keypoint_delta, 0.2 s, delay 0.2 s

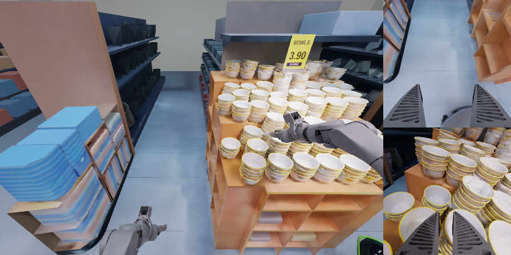R 448 486 692, -6 57 82, 94 -23 23, 30. L -194 853 382, 2 87 49, 100 -2 0, 119. Base. Camera 723, 0 55 84, 100 0 0

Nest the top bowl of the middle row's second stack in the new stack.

R503516500493501498501500501 L500500500496500500505500500 B500500500
